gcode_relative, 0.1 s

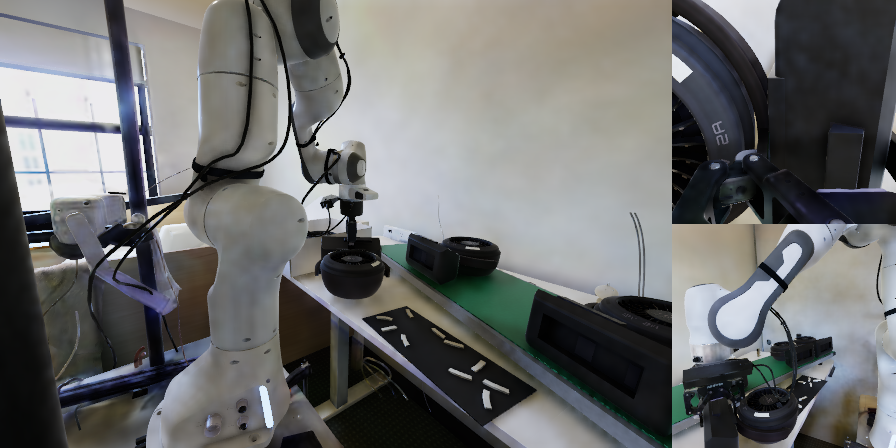R 410 314 121, 0 2 -100, 50 86 2, 78. Camera -75 -438 381, 48 85 -20, 87 -49 1

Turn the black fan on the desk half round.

G91 G1 X7.9 Y-1.5 Z0.1 A-0.1 B0.0 C-5.1 S64.7
